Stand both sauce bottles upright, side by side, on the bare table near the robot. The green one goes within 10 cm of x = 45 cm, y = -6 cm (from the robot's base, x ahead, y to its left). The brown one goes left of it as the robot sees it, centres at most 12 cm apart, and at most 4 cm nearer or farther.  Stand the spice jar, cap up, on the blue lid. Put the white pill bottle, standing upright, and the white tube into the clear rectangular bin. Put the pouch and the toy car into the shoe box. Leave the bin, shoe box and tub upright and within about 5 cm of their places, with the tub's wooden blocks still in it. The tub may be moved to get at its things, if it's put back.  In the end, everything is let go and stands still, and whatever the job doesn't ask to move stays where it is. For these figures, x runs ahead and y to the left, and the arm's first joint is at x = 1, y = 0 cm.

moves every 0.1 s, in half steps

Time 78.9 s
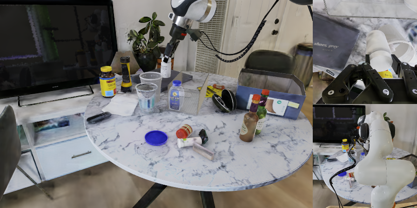C528 R511564490467594512466500406046e595488380

R572412497497504493490
R610454503497504493490
R641494506495504492490
R656512508497502493490
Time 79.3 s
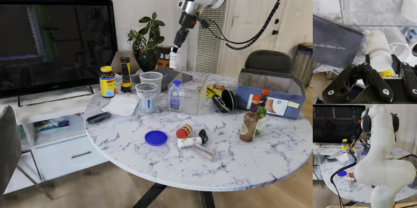C528 R524556492469595511464499407046e600477379

R623546504
R585572498
R540600491
R510618492
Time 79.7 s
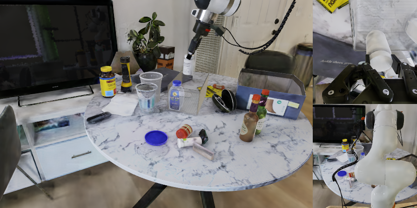C528 R539566492471595510463498407046e605472380

R495626497
R490630508
R492616516
R492602521505498503490
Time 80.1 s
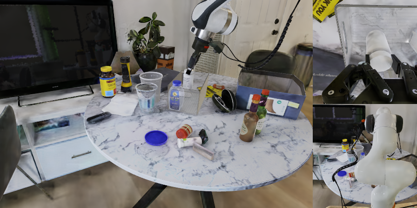C528 R540584489472595509463498407046e604478382

R492578525505498503490
R490558529507498504490
R489544531507500504490
R488536532507500504490
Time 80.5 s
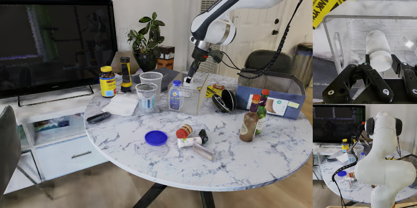C528 R540593488472595509463498407046e603482383

R488524532505500503490
R488516532505498503490
R488510532505498503490
R488508532505498503490
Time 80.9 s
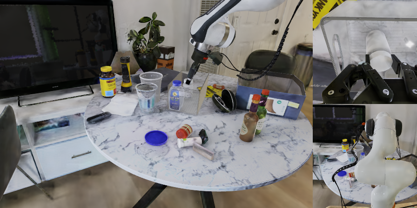C528 R540595488472595509463498407046e603484384

R489508531505498503490
R490508529
R489506526
R490500524
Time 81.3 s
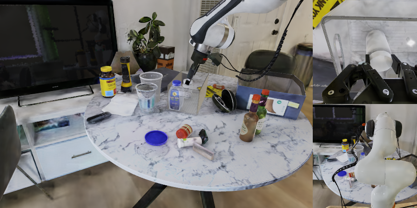C528 R539596490471595510464499407046e603486384

R492500521
R494500517
R496500511
R499500506
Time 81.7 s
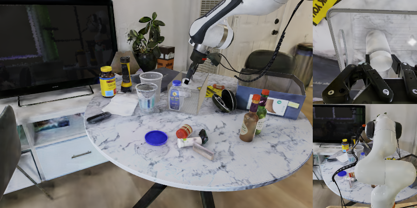C528 R538596492470595511464500407046e603488385

hold
hold
hold
hold
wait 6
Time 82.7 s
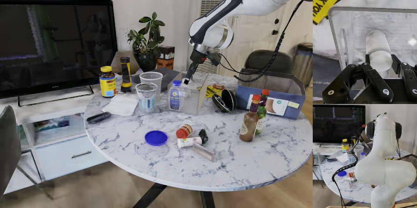C528 R538596492470595512464500407046e603488385

R502500497500500500514
R501500498500500500512
R501500498500500500512
R501498498500502500507
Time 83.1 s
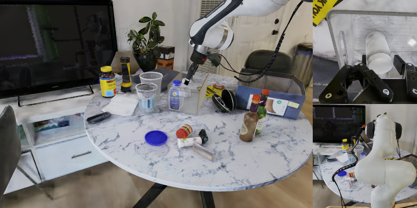C528 R539597492470595511464500407058e603488385

R498492499
R496488500
R495488501
R497488501
R497488501
R499490502
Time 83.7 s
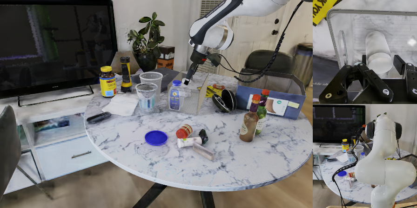C528 R538596492470595511464500407058e603488385

R498492499
hold
hold
R500504496
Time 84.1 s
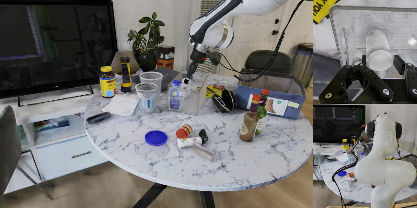C528 R538595492470595512464500407058e603488385

R502504497
R502502497
hold
hold
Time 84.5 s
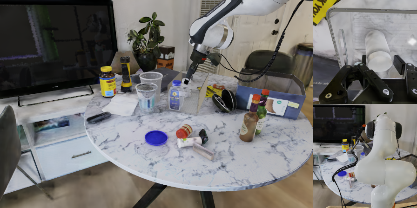C528 R538596492470595511464500407058e603488385

hold
hold
hold
R502484501
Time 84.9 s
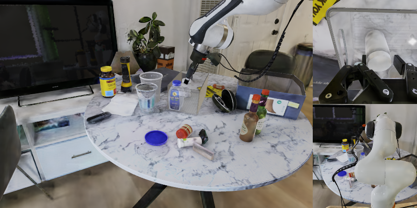C528 R538595492470595512463500407058e603487385

R502470501
R502436501
R503410499
R503384488
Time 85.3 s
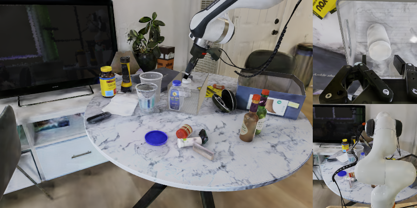C528 R537587493469594514463501407058e603482383

R505368473495498497500
R499394427493490491494
R496426386494480487494
R491468340494474480495
